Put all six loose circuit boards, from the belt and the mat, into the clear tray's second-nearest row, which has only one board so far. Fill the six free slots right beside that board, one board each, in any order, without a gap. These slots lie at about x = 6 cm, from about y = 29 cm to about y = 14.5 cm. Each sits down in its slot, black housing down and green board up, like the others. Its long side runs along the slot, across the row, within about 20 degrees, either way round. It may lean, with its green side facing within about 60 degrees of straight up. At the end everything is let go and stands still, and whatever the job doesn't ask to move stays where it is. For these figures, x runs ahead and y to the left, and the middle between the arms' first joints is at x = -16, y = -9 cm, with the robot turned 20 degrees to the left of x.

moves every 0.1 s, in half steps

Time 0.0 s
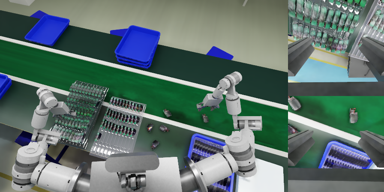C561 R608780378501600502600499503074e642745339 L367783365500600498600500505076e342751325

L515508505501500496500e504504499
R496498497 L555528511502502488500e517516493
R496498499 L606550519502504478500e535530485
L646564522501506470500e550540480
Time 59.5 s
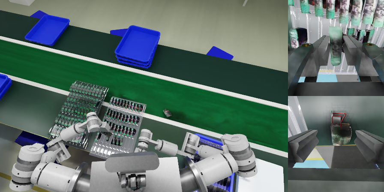C561 R492839303494600494593503463063e568772304 L431826350510599499599490487022e361764316

R514516488512510488500e486496498
R509510493510506491500e488496500
R505504497505504497500e494498501
Re500500500
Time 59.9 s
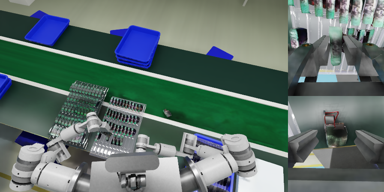C561 R494841301499600499591500459063e566771303 L431826350510599499599490487022e361764316

hold
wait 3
R499506496500496500500 L500510500
R497510491502492500500 L500522500
R498512489500492500500 L500526500
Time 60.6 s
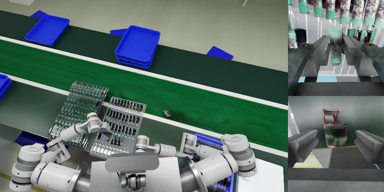C561 R494842301499600500592501461063e566771303 L431827350510599499599490487022e361764315

R497512491500492500500 L498526500
R495518491e496498510 L498526500
R496524489e497498506 L500526500
R497524491 L500526500
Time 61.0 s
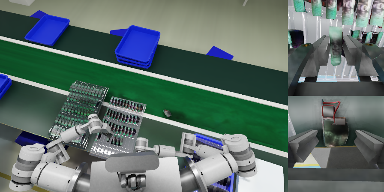C561 R493845298499600500593501464063e566771304 L431833350510599499599490487022e360765313

R497522491 L500526500
R499516496500500500495 L500522498501504506500
R498512498500500500495 L500518498502506512500
R500506500500500500495 L504514499503512521500
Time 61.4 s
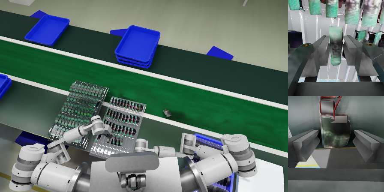C561 R492849298499600500593501464058e566772303 L430838350503600499599497483022e363765314

R502502500500500500489 L506512499505520529500
R500500500500500500489 L508506499506516523514
R500500500500500498489 L506500503506508515509
R500488500500500500489 L504490501501502506506
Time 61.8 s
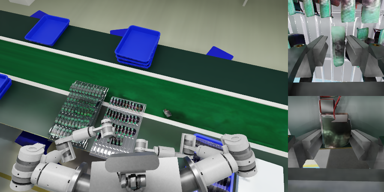C561 R492849297500600500593500464046e566772303 L431839350488599503596512475032e373765318

R500476500500500500495 L504478501
R500472500500500500489 L502472500
R500472500500500500495 L504472499
R500472500500500500495 L506474499500500500508
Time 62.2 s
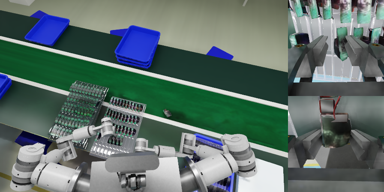C561 R493844297500600500593500464046e566771303 L431835350488599503596513475031e374764320

R500472502500500500495 L507474497500500500508
R498484500500452500505 L504484499500500500507
R498496500500404500500 L502494500
R499500504500392500500
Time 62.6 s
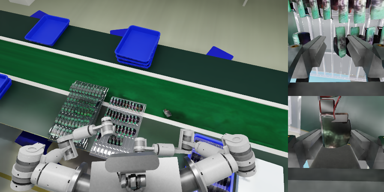C561 R492840297499600499600501500046e564769310 L432831349488599503596513475038e376764321

R501500504502392500500
R499500504502440500500
R499498504500488498500e497500495
Re498506486
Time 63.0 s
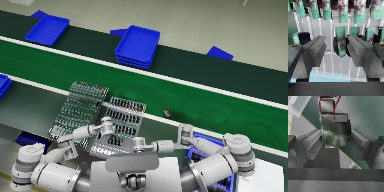C561 R492840298499600500589500545046e563766317 L432831349488599503596513475038e376764321

hold
hold
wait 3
L519502497499500494500e503502496
L566502494494496475500e509510483
